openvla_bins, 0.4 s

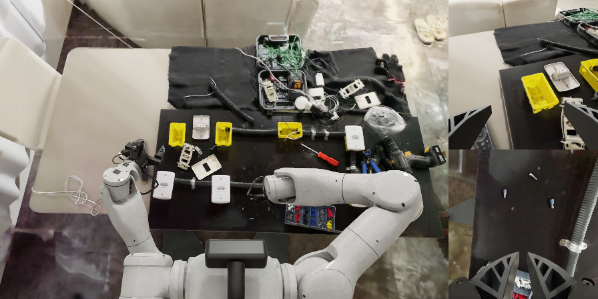R 187 213 1144, -1 40 92, -14 -91 39, 10. L -283 -16 1139, 23 -51 83, 96 27 -10, 90. Camera 1248, 1 -35 -94

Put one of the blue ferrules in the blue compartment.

104 119 153 135 124 116 27 128 128 128 128 128 128 255
